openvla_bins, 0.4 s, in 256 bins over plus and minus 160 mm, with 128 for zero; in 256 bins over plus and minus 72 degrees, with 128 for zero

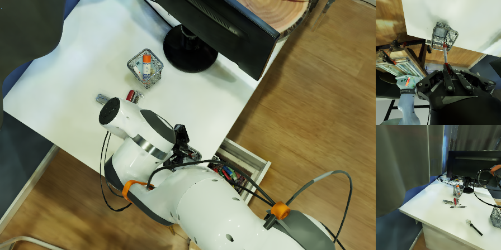R 1 85 1159, 52 34 78, 28 -93 22, 10. Camera 1376, -1 -24 -97

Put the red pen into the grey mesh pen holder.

128 136 161 128 128 128 0
